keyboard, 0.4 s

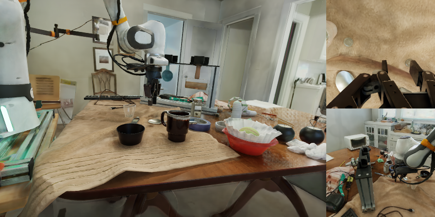R -40 146 747, 1 100 0, 37 0 93, 36. Camera 210, 2 22 97, 100 -8 0

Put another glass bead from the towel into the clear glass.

> d5 f23 w5
